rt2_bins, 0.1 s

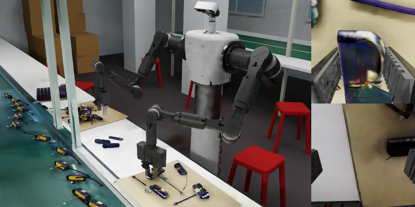R 488 -442 88, 1 -1 -100, -2 -100 0, 80. L 597 288 35, 1 0 -100, 29 -96 0, 37. Camera 1337 1414 872, -53 -78 -34, -83 56 0

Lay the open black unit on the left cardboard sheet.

0 128 128 128 128 128 128 0 129 128 126 128 128 128 255
